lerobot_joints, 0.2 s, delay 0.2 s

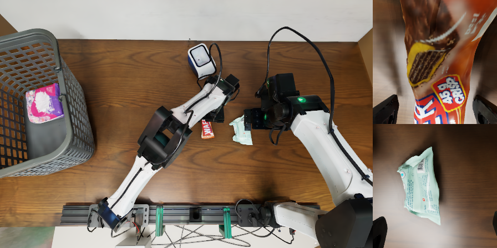R joints 5 86 63 -55 1 5, 300 -222 136, 22 1 -97, 2 -100 0, 91. L joints -42 144 120 -70 -2 -43, 355 -56 16, -2 8 -100, 2 -100 -8, 64. Camera 63 34 789, 33 -1 -94, 0 -100 1
{"right_j1.pos": 4.9, "right_j2.pos": 85.5, "right_j3.pos": 62.8, "right_j4.pos": -54.7, "right_j5.pos": 0.6, "right_j6.pos": 5.5, "right_grip.pos": 93, "left_j1.pos": -41.8, "left_j2.pos": 144.2, "left_j3.pos": 120.3, "left_j4.pos": -69.9, "left_j5.pos": -1.8, "left_j6.pos": -43.0, "left_grip.pos": 66}

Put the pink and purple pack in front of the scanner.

{"right_j1.pos": 4.9, "right_j2.pos": 85.5, "right_j3.pos": 62.8, "right_j4.pos": -54.7, "right_j5.pos": 0.6, "right_j6.pos": 5.5, "right_grip.pos": 94, "left_j1.pos": -41.2, "left_j2.pos": 142.6, "left_j3.pos": 125.6, "left_j4.pos": -76.6, "left_j5.pos": -1.5, "left_j6.pos": -42.9, "left_grip.pos": 67}
